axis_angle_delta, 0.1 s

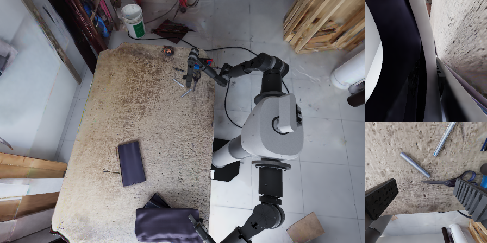R 483 -441 141, 2 -2 -100, -1 -100 2, 80. L 324 535 111, 77 -64 -1, -2 -1 -100, 17. Camera 419 311 1436, 5 -30 -95, -99 -16 0

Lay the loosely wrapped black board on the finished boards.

right position: 0.2 0.0 0.2; rotation: -0.20 -0.98 -0.05 0.1
left position: 0.0 0.0 0.0; gripper: 0.0
